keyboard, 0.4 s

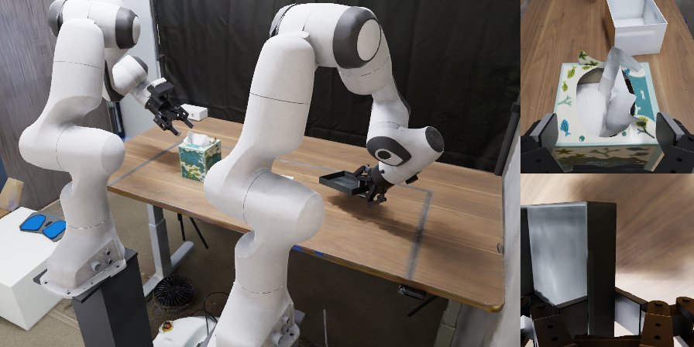R 311 674 1095, -35 78 51, 37 62 -69, 0. L -277 593 1403, 73 57 -37, -45 -1 -90, 74. Camera 764, 0 48 87, 100 0 0

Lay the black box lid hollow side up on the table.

R> f35 w1 k2 q2 l3 x1 L> x1
